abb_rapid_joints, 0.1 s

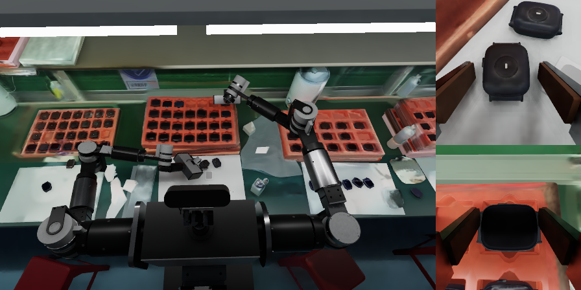R joints 1 98 -6 -41 65 64 57, 763 -116 150, 61 0 -79, 0 -100 0, 52. L joints 12 80 10 -104 139 -52 124, 429 20 22, 39 -55 -74, -82 -58 0, 55. Camera -146 -42 1271, 49 -2 -87, -3 -100 1
T_ROB_R: MoveAbsJ [1.3,97.9,-5.8,-40.8,65.0,63.9,56.6], vmax, fine, tool0;
T_ROB_R: g_MoveTo 51.9;
T_ROB_L: MoveAbsJ [11.9,80.0,9.8,-104.1,139.1,-52.4,124.2], vmax, fine, tool0;
T_ROB_L: g_MoveTo 54.9;

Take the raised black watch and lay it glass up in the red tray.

T_ROB_R: MoveAbsJ [1.4,97.9,-5.8,-40.9,65.1,64.0,56.6], vmax, fine, tool0;
T_ROB_R: g_MoveTo 64.1;
T_ROB_L: MoveAbsJ [11.8,79.8,9.9,-104.0,138.7,-51.9,124.8], vmax, fine, tool0;
T_ROB_L: g_MoveTo 28.7;
